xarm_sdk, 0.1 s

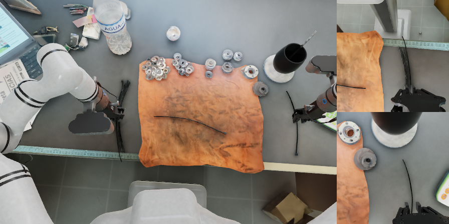R 331 -421 29, -10 -3 -99, 0 -100 3, 22. L 322 176 21, -7 -14 -99, -6 99 -13, 12. Camera 151 10 739, 26 0 -96, 2 -100 1
right.set_servo_cartesian([330.6, -420.5, 29.3, 178.2, 5.8, -0.1])
right.set_gripper_position(299)
left.set_servo_cartesian([321.6, 175.9, 20.8, -172.4, -4.5, -176.9])
left.set_gripper_position(158)

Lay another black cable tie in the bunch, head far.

right.set_servo_cartesian([330.7, -420.5, 29.3, 178.2, 5.8, -0.2])
right.set_gripper_position(301)
left.set_servo_cartesian([323.7, 155.5, 40.7, -173.0, -4.7, -171.4])
left.set_gripper_position(153)
